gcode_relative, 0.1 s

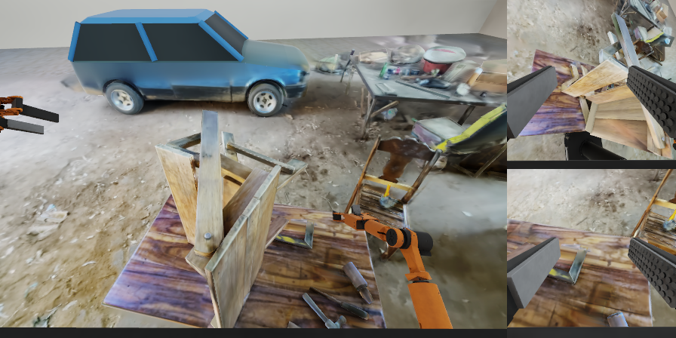R 626 -377 310, 76 3 -65, 1 -100 -3, 73. L 528 500 786, 59 -48 -65, -16 -85 49, 72. Base. Camera 53 1 1061, 75 0 -66, 0 -100 0

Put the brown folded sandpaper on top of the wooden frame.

M100 (base) 5.0 0.3 0.1
